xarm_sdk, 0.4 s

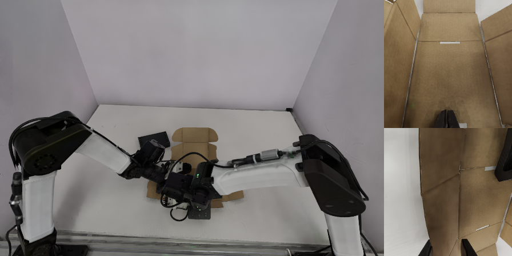R 164 -22 45, 37 0 -93, 93 0 37, 25. L 251 40 15, 3 -77 -64, -100 -3 -1, 0. Camera -172 1 675, 75 1 -66, 2 -100 1
right.set_servo_cartesian([164.2, -22.0, 44.9, 158.3, 0.0, 89.8])
right.set_gripper_position(242)
left.set_servo_cartesian([251.3, 40.3, 15.1, -179.5, -50.1, -88.6])
left.set_gripper_position(0)

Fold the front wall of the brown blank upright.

right.set_servo_cartesian([187.0, -23.6, 56.4, 158.6, 0.8, 90.8])
right.set_gripper_position(244)
left.set_servo_cartesian([249.5, 42.1, 13.3, -180.4, -48.9, -87.4])
